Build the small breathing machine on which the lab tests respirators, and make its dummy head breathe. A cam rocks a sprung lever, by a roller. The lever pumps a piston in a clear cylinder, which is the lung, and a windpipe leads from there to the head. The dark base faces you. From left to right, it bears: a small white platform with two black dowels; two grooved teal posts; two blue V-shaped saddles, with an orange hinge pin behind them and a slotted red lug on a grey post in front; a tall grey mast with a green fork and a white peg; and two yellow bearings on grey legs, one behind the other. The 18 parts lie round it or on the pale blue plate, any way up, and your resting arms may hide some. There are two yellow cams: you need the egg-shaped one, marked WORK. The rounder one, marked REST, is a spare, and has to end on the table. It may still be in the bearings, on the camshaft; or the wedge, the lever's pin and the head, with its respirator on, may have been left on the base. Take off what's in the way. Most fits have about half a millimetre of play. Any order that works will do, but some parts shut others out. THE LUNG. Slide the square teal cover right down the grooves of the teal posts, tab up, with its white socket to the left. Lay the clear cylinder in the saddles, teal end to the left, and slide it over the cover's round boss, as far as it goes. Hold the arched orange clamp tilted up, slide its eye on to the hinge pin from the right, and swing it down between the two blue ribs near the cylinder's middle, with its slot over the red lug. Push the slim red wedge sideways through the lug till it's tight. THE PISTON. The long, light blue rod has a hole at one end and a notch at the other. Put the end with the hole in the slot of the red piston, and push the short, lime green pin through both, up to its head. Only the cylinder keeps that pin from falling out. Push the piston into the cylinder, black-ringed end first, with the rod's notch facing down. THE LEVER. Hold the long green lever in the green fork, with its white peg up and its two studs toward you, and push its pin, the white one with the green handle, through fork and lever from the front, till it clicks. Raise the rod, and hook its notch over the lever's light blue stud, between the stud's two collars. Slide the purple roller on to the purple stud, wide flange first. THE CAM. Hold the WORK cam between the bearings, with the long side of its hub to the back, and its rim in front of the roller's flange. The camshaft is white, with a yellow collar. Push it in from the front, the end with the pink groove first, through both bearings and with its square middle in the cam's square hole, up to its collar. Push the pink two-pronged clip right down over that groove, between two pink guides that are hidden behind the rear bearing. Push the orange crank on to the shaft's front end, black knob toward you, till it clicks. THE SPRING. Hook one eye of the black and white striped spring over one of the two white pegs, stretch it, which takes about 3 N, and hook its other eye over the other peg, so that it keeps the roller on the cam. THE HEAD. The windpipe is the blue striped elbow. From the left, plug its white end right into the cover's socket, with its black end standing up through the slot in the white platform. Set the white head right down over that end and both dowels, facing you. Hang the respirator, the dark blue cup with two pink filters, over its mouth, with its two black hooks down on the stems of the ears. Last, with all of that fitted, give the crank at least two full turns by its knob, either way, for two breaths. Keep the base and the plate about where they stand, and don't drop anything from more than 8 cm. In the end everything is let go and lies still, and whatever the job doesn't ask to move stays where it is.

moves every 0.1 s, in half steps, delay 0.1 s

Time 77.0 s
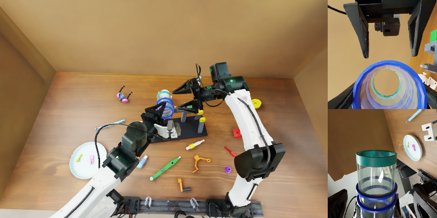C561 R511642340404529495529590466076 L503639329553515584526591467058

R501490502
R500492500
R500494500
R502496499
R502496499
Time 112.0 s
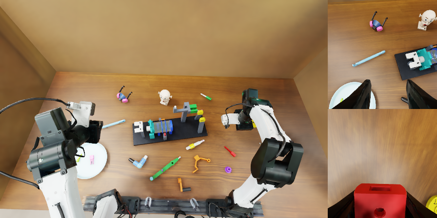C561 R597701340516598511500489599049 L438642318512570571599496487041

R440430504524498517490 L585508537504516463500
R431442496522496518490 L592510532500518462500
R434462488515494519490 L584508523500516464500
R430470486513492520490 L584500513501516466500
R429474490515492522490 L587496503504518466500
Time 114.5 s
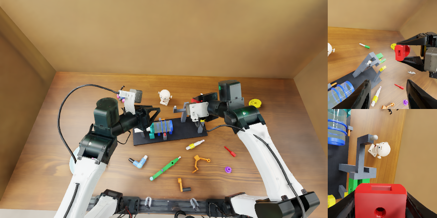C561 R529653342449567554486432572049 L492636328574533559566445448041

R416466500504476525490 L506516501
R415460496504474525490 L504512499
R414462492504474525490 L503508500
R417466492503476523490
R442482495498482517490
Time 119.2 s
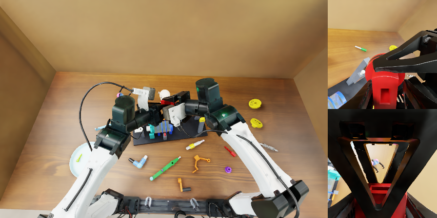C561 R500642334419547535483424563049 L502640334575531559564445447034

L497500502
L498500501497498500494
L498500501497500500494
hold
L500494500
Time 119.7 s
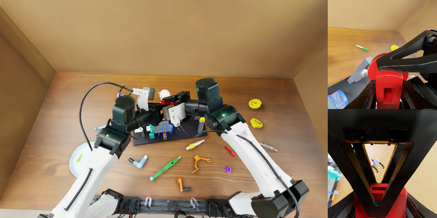C561 R500642334419547535483424563049 L502641334574532559565444449028

L500492500
L500492500
L500490500502500499482
L500490500502500499482
L500492500502500499488
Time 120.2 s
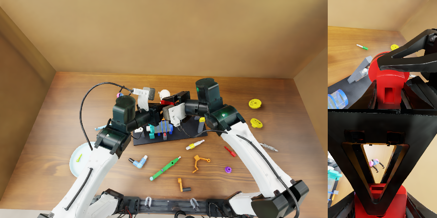C561 R500642334419547535483424563049 L502641334574533559565444449023

L500492500502500499488
L498492501502500499488
L498492501
L500492500
L500492500
L500492500
L500492500
L500492500
L500492500
L500492500
L500492500
L500494500
L500494500
L500494500
L502494499
L502494499
L502494499
L500494500
L500494500
R500500500500500500514 L502494499
R500500500500500500513 L502494499
R500500500500500500509
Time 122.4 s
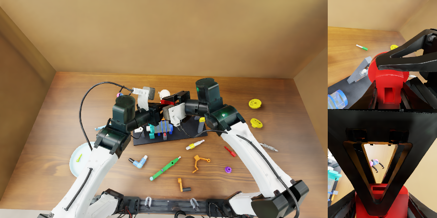C561 R500641335419546536484423562061 L502639334574531559564443449022

L499512498
L500514500
L499514498
R518478494504500502500 L499514498
R534454488510502503500 L498514501
R550432483514502504500 L497514500
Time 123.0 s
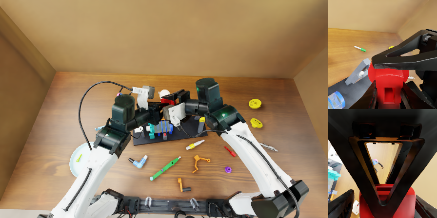C561 R500641334419547536483424562061 L502639334575531558564443448022

R569422478512504506500 L497514502
R581420477512506506500 L494514505498494504490
R559430478512504508500 L495516504497496502490
R560446483506510508500 L496516501
R572466484496518508500 L499512498
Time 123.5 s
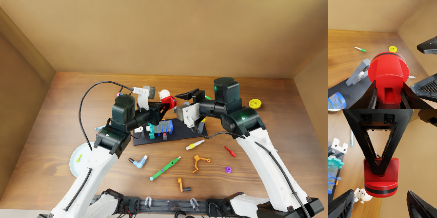C561 R513634331422547541486423562061 L502640334575531559564444448022

R577476488493522508500 L499504498
R579484481487526510500
R581502477479530509500
R568506482482526509500
R568508482482530509500 L485502510501496507490
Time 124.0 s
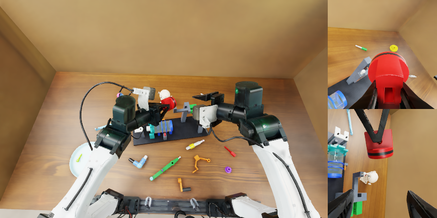C561 R528633329429550550498427569061 L502641334575532559565444448022

R573514480477536510500 L471504521504494515490
R560510483482530509500 L472500522504494515490
R563508483482534509500 L465508517505494522490
R571512480479538509500 L457522514502494529490
R581514477477544510500 L440526502504494537490
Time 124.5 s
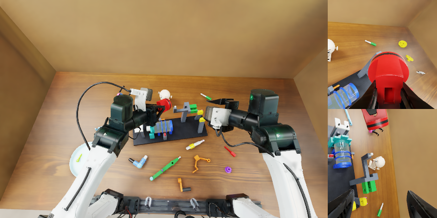C561 R540636326438554556514437576061 L497646334569541559572449452022

R580508475480546511500 L430514492508494542490
R555504482487532510500 L449490494514496530490
R549506484487532510500 L451484496516498530490
R553510481486536511500 L445500492509498534490
R548508483487532510500 L451506496505498529490
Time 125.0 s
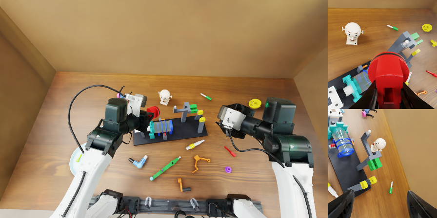C561 R553639321450559564537448577061 L484656330554560559584467457022

R548504480487532510500 L452512500502500532490
R551508480486534511500 L446522497497502535490
R546508484487532510500 L452520500496502531490
R545506482489534512500 L450524504496504534490
R549508479487538513500 L446534502492506535490
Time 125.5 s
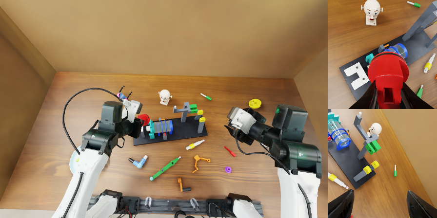C561 R562640318460562567553456572061 L474664327541574554589482458022

R543508481489534512500 L454528503491504530490
R546508481489536512500 L450530501490508533490
R549512479487540513500 L443534496487510536490
R540510483489532512500 L453520502491508527490
R540502483490532510500 L453526502490510526490
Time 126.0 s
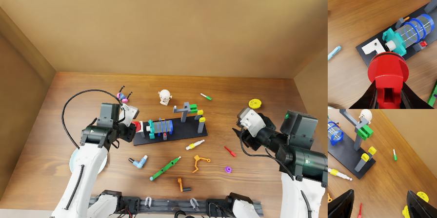C561 R569642315470566569568464563061 L465673324527586544590494457022

R543496481493536511500 L450534499486512527490
R540492483496532508500 L455534498484510525490
R540482483499534508500 L455544495481514525490
R543476484500538510500 L451552490477516526490
R540472486502534509500 L454550490477514523490
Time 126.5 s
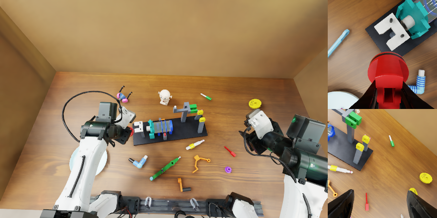C561 R576643311480569569581472552061 L456681321516593533587502451022

R540476483502534509500 L456560486475516523490
R541482480499536508500 L454568480472518522490
R538484483499534508500 L456572476469518519490
R542488485497536510500 L456576476471520518490
R544492485496538511500 L455578479472522517490
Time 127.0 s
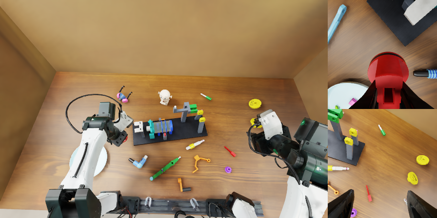C561 R584643308491572569592479534061 L447693319505599515581505442022

R543494489496536511500 L459574484476522514490
R547496488496540511500 L461576480476522511490
R554498485494544512500 L464580475477522510490
R541496488497534510500 L475560479481516508490
R533506487496532511500 L484550480484514505490
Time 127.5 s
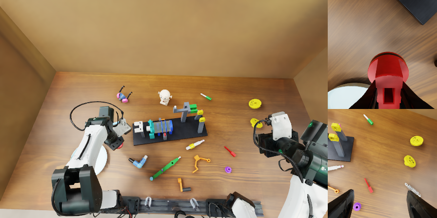C561 R591646306500576565598487516061 L441706316499600504574503433022

R528516483496532514500 L487546487490510503490
R528518480496532514500 L492548486491506502490
R527520476497532512500 L496544485490504500490
R519510482499524508500 L501532492493502501490
R510504487501516504500 L506524498
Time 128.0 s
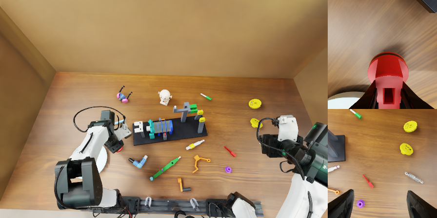C561 R596649303506579562600494498061 L439714315498600502570503428022

R507500492502510503500 L505518496493500501490
R505500493501508502500 L503514495493500501490
R505500493501506502500 L503512495494498499520
R505500493501506502500 L503512495494498499520
R505500496 L503512495494498499514
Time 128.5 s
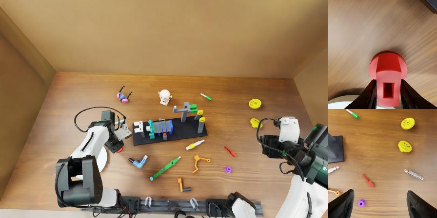C561 R597649302507579561600495495061 L439715315497600502570503428040

L504512492494498499500
L503510495
L503506495
L505476506503500500500
L505444516508502501500
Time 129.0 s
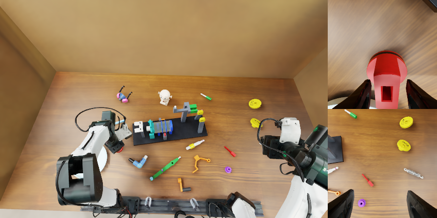C561 R597649302508579561600495494061 L439716315498600500570501429041

L504430525514502502500
L477416536522494505479
L454416526519484508479
L430428515516476510489
L411438510516470513500
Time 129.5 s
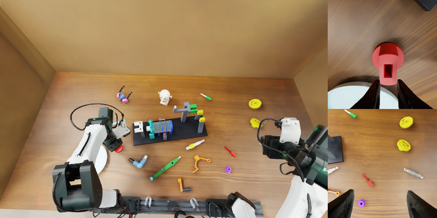C561 R597649302508579561600495494061 L437707315497600501572503431021

L415448506514474514500
L416452503515474516500
L412452501516474518500
L412452501516474518500
L415466486511474517500
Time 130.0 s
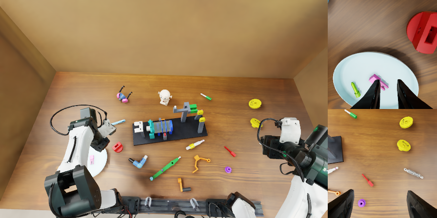C561 R597649302508579561600495494061 L420702312488599503585512448020

L419478472506474518500
L425486463504474515500
L424490456502474516500
L421494453502472516500
L429492459502476516500
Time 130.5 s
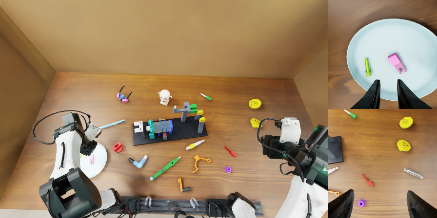C561 R597649302508578561600495494061 L406702307481598502591518464020

L442500462498480514500
L454506468497484510500
L460510468496484508500
L465512472495486507500
L478510479495492504500
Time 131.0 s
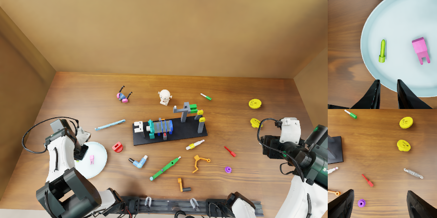C561 R597649302508578561600495494061 L396703301474597498594524476020

L484514487497496502500
L487514490
L488518489
L488518489
L490516490
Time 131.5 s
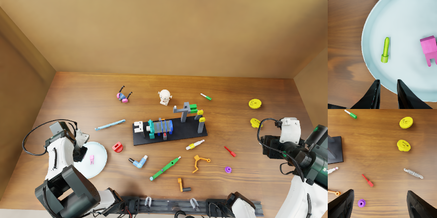C561 R597649302508578562600495494061 L395706300473596497594525479020

L490516490
L491512492
L491508492
L493504491
L493500491
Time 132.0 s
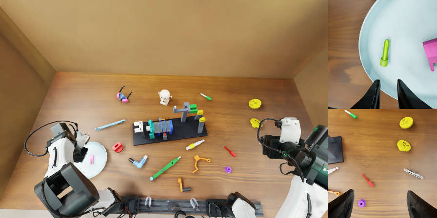C561 R597649302508578562600495494061 L394709299474596497594525479020

L494500492
L492500493
L492500493
L493500495
L496500495
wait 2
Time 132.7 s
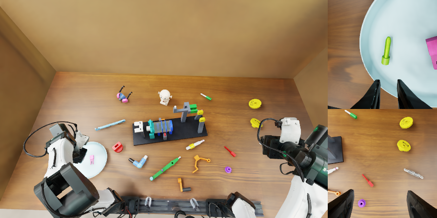C561 R597649302508578562600495494061 L393709298473596496594525478020

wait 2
L492490512504500499500
L482482522508502497500
L480484526509504493500
L482484529511506491500
L492488529511508488500
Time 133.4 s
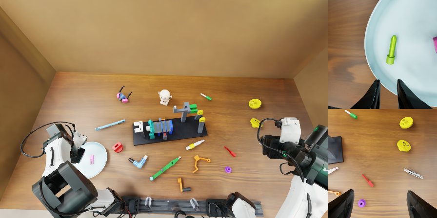C561 R597649302508578562600495494061 L390709299475597496595524478020

L497492528510508487500
L497492528510508487500
L496492527510508487500
L496490527510508487500
L496490527511506488500
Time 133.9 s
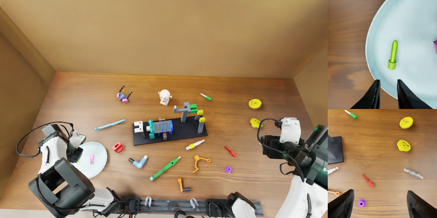C561 R597649302508578562600495494061 L390710300482598498595517475020

L496490527511506488500
L496490527511506488500
L496490527511506488500
L496490527511506488500
L496490527511506488500
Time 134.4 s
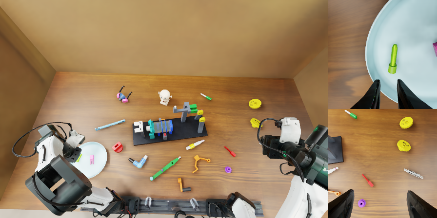C561 R597649302508578562600495494061 L389711301488599500596512473020

L496490527511506488500
L497490525510506490500
L497488525511506491500
L496488527511506491500
L496488527511506491500
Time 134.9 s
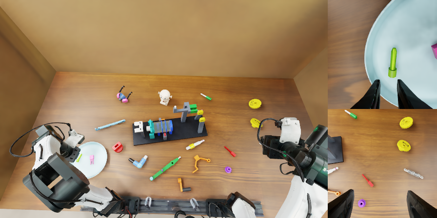C561 R597649302508578562600495494061 L389712302493600502595507471020

L496490527511504491500
L496490524510504490500
L502496522508504491500
L506502521508504494500
L509504518508504494500
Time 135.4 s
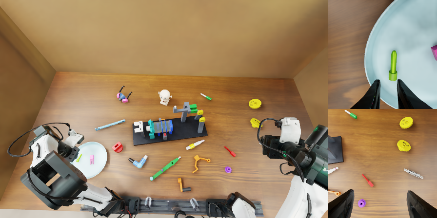C561 R597649302508578562600495494061 L389713302497600502595503469020

L514508514505504493500
L517512512505504493500
L519512511504502492500
L516514508504502492500
L513516507504500492500
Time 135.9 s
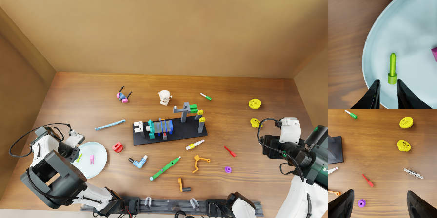C561 R597649302508578562600495494061 L389715302498600502595503469020

L513514507504500492500
L515508509504502492500
L513502510505502493500
L512502511505502493500
L512502511505502493500
L512502511503502495500
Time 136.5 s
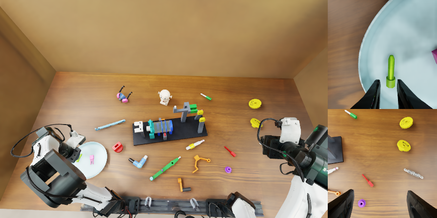C561 R597649302508578562600495494061 L390716302499600502595502469020

L510502510
L508500507
L504500505
L502500503
hold
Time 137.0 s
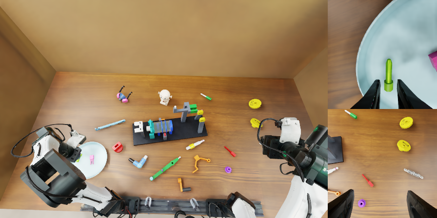C561 R597649302508578562600495494061 L391717303501600504595500469020

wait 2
L498504497501498502500
L493510491503496500500
L494516489
L500516490
L498518491
L497518490
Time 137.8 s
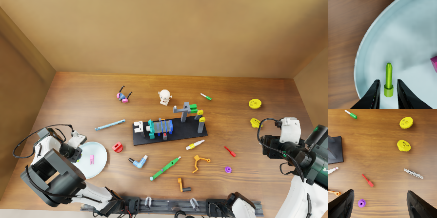C561 R597649302508578562600495494061 L391719303501600505595501469020

L499516493
L502516496500500500500
L502510496
L503510498
L503510500
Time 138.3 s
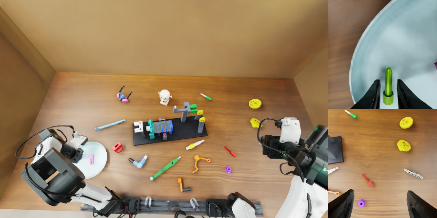C561 R597649302508578562600495494061 L391721303501600505595501469020

L502510499500500500493
L502508499499500498493
L503504498
hold
hold
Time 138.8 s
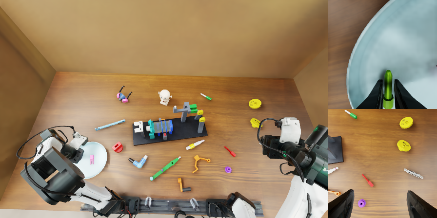C561 R597649302508578562600495494061 L391722303501600505595501469014

hold
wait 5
L500500500500500500486
L500500500500500500486
L500500500500500500494
L500500500500500500494
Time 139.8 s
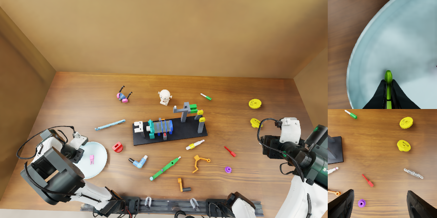C561 R597649302508578562600495494061 L391722303501600505595500469007

L500500500500500500494
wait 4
L493472508505500503494
L487444513509500508494
L476418521513500513494
R488500520505498506500 L491412540519498511494
R475500540508496514500 L511418553524496504494
R465502543512498521500 L547442547522494493494
R457506536511502527500 L564456541522488485494
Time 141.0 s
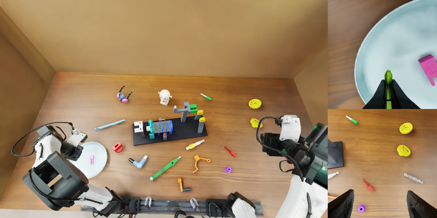C561 R596648307505575566600497495061 L395713307503599510595500468007

R456506528512506528500 L576466534521484481494
R464502516509504524500 L559478520513486484494
R460502514508504527500 L558474525516482485494
R455504523511504530500 L558464538521478488494
R450508524510502533500 L564458541524476489494
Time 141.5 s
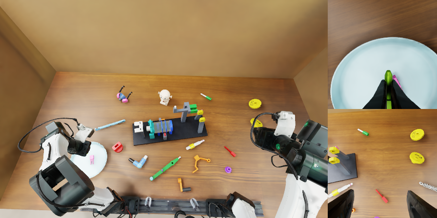C561 R591648311498570571599510493061 L407709311511598518596494473007

R445510521510502538469 L566452545526472484494
R442508520510502541469 L569454542525468480494
R447508517507502538484 L560460534521472481494
R444508516505500542500 L563460534519470479494
R440508517506500543500 L564458536520466477494
